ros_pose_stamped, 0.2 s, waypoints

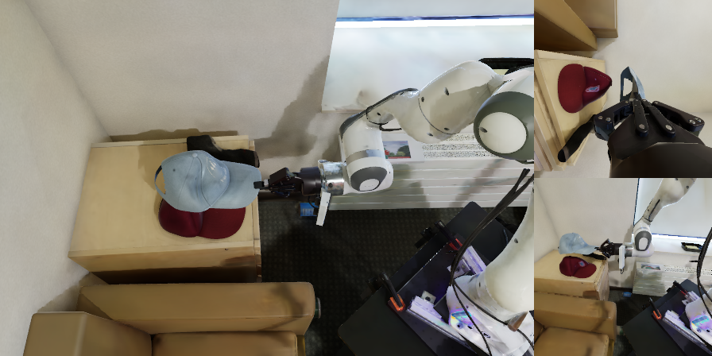R 576 252 208, 58 82 -4, 5 1 100, 1. Camera 189 547 1196, 35 -29 -89, -64 -77 0
pose: {position: {x: 0.5755, y: 0.2525, z: 0.2080}, orientation: {x: 0.230, y: 0.683, z: 0.665, w: 0.197}}
gripper: {position: 0.0011}

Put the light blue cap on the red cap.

pose: {position: {x: 0.5935, y: 0.2744, z: 0.1958}, orientation: {x: 0.230, y: 0.684, z: 0.660, w: 0.209}}
gripper: {position: 0.0000}
